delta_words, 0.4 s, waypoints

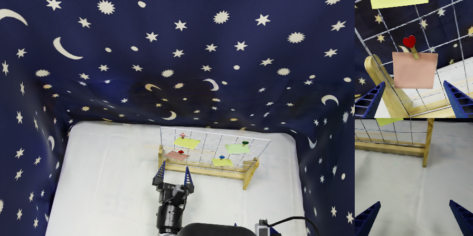R 286 1115 145, -7 59 80, 100 1 8, 103. L 19 1084 348, 13 1 99, 93 34 -12, 90. Camera 1230, 2 89 45, 100 -2 0

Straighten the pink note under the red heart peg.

L right 7 up 5 away 31 tipright 1 close 1
